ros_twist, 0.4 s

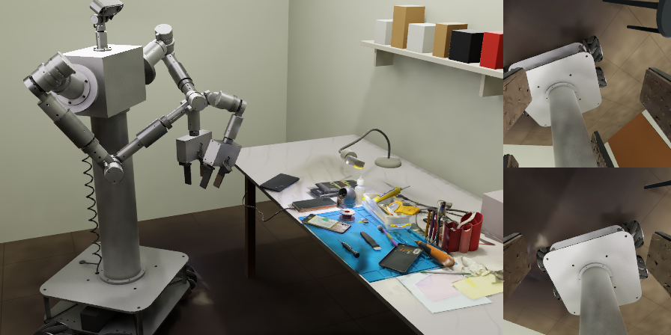R 404 -60 102, 0 0 -100, -29 -96 0, 78. L 481 -107 103, -32 -23 -92, -21 -93 30, 78. Base. Camera 1172 -1829 839, -28 90 -34, 95 30 0

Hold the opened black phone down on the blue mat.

right_twist: {linear: {x: 0.000, y: 0.000, z: 0.000}, angular: {x: 0.00, y: 0.00, z: 0.00}}
right_gripper: {position: 0.078}
left_twist: {linear: {x: 0.000, y: 0.000, z: 0.000}, angular: {x: 0.00, y: 0.00, z: 0.00}}
left_gripper: {position: 0.077}
cmd_vel: {linear: {x: 0.048, y: -0.006}, angular: {z: 0.000}}
